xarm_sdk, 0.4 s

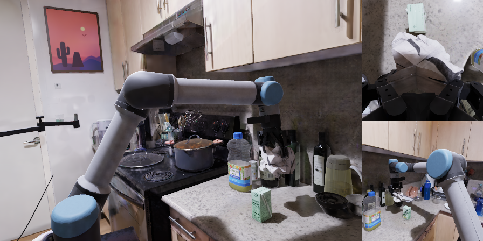R 720 -28 217, 0 -14 -99, -5 99 -14, 71. Camera 30 -668 473, 42 90 -11, 90 -42 -7
arm.set_servo_cartesian([719.9, -28.4, 217.5, -172.0, -0.2, -177.3])
arm.set_gripper_position(710)

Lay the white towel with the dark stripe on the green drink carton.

arm.set_servo_cartesian([691.3, -34.6, 218.2, -170.8, -4.6, -165.8])
arm.set_gripper_position(680)
